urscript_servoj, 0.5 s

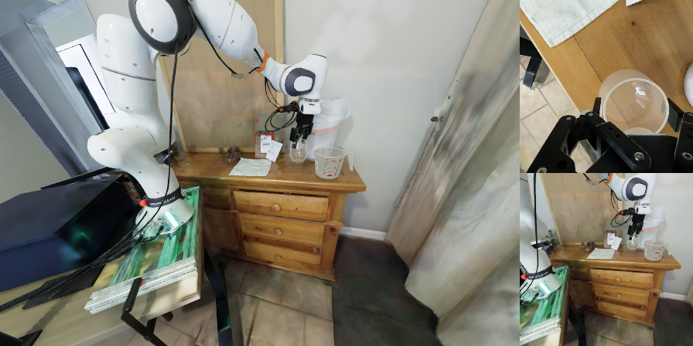R joints -28 22 30 -103 2 118 66, 621 30 143, -6 22 -97, 92 39 3, 76. Camera 232 -582 371, 24 86 -46, 94 -32 -10
servoj([-0.4879, 0.3817, 0.5152, -1.7973, 0.0302, 2.0665, 1.1579])
rq_move(34)

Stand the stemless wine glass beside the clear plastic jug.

servoj([-0.4219, 0.5286, 0.4538, -1.7012, -0.0397, 2.1096, 1.2609])
rq_move(151)
